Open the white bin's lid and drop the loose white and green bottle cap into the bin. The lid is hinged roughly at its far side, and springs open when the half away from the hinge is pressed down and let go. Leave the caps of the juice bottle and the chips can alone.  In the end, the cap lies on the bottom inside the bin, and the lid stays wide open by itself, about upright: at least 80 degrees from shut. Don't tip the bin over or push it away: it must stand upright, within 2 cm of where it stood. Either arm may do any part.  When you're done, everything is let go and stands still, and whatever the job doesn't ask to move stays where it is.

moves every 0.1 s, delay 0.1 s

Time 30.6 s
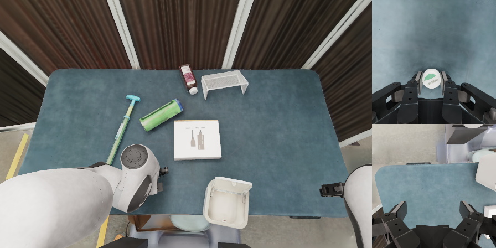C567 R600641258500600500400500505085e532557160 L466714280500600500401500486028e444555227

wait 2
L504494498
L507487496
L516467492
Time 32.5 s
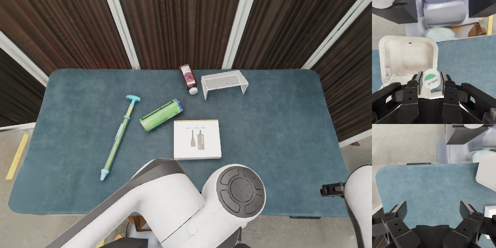C567 R600641257500600500400501505085e532557160 L524659251500600500401500517028e433548191

L529543487500504500490
L512545496
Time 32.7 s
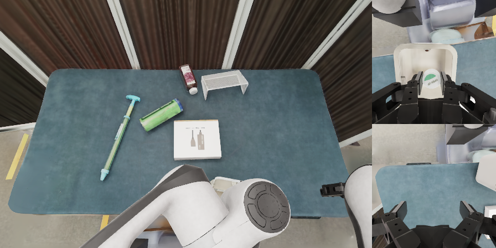C567 R600641257500600500400501505085e532557160 L530668248500600500402500520028e439549196

L506538499
L501522501
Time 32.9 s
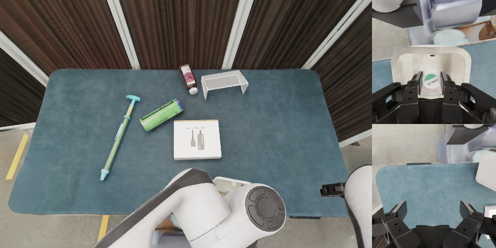C567 R600641257500600500400501505085e532557160 L532676248500600499402500521028e444549201

L500514500
L500504500
